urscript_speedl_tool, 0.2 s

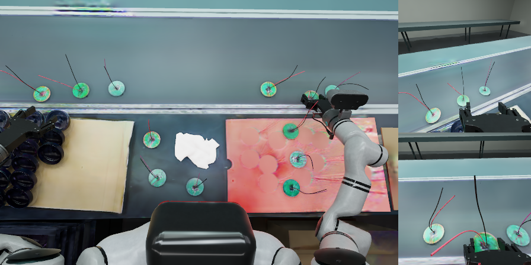R 425 805 299, 1 72 70, 100 0 -1, 55. L -419 670 188, 32 57 76, 92 -1 -38, 64. Camera 863, 3 98 21, 100 -3 0

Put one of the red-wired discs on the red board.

speedl(in_tool([-0.008, 0.003, -0.002, 0.00, 0.00, 0.00]), a=5) # right
rq_move(126) # right
speedl(in_tool([0.000, 0.000, 0.000, 0.00, 0.00, 0.00]), a=5) # left
rq_move(0) # left
